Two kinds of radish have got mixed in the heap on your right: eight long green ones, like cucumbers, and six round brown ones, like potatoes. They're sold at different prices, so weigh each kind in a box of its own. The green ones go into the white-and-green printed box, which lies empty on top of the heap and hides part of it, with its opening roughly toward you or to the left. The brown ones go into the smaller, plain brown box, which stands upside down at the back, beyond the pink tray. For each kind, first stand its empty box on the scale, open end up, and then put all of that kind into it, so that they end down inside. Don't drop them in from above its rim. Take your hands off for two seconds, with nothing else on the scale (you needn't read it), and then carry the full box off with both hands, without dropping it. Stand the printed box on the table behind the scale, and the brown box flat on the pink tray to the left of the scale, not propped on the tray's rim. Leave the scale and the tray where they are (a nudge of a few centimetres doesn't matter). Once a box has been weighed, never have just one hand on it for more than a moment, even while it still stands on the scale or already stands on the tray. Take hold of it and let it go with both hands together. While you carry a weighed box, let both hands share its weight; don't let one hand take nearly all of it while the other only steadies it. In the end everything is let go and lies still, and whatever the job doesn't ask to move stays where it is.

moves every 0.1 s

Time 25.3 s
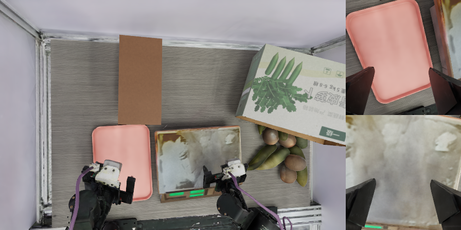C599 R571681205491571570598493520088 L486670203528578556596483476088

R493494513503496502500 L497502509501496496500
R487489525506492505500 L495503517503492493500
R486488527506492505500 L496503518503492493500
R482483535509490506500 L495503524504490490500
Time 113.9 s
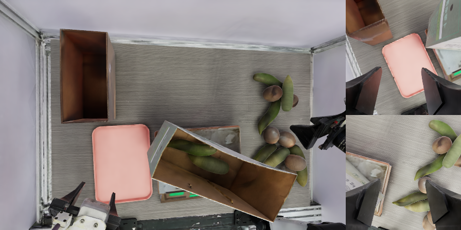C599 R620638245472577557595513528073 L481620208528564571593501463064

R539537523492516496500
R539536523493516496500
R539538522493516496500
R539539520493516496500
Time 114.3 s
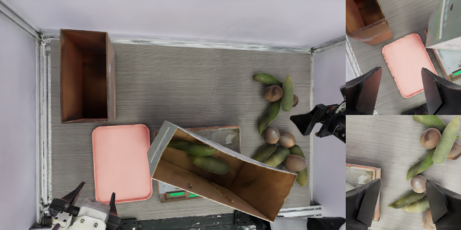C599 R629648251483582554598511514073 L481620208528564571593501463064

R539539520493516496500
R539539519493516496500
R539541518493516496500
R540542516492516496500
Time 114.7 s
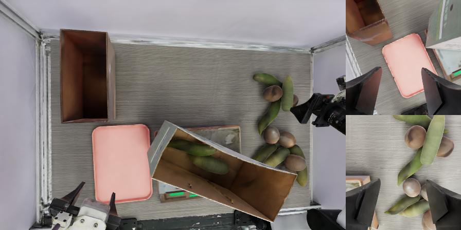C599 R638658256493586551600508500073 L481620208528564571593501463064

R539541514493516496500
R531530510495513496500
R528526508496511497500
R524522506496509497500
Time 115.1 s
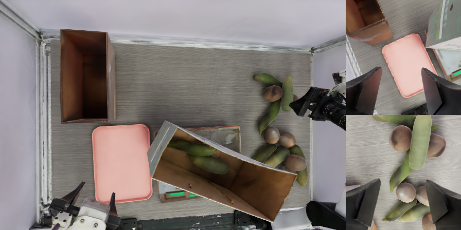C599 R645667259500588547599505489073 L481620208528564571593501463064

R524523506496509497500
R524525505495508498500
R522522503496508498500
R520517502496507498500
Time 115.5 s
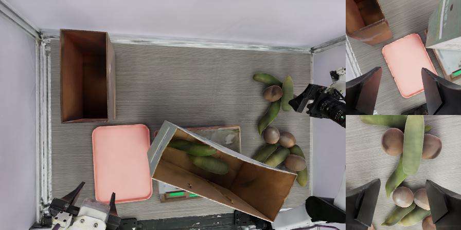C599 R648672261504590544599503484073 L481620208528564571593501463064

R518514502497506498500
R516514501497505499500
R515512501497505499500
R515510501498504499500
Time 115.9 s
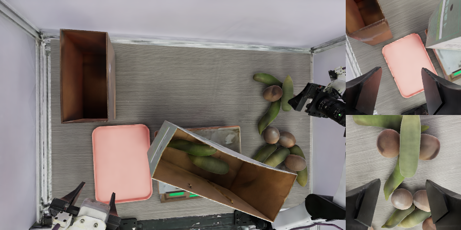C599 R650675261506590542598503481073 L481620208528564571593501463064

R514512500497503499500
R513510500497503499500
R513509499497503499500
R512507499498502499500
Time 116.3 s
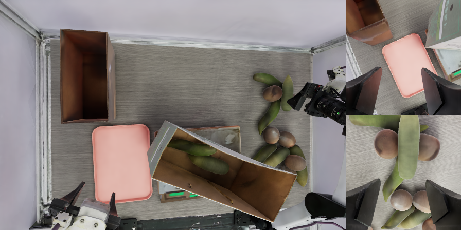C599 R650677261506591541598502481073 L481620208528564571593501463064

R512504499
R512503499
R511503498
R510503498
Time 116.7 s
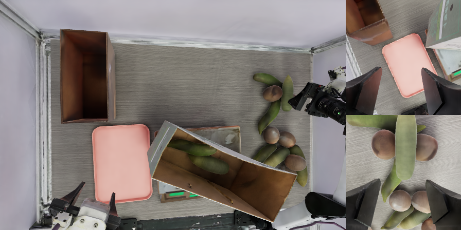C599 R652677261507591541598502479073 L481620208528564571593501463064

R507502499
R502502500
hold
R499498500
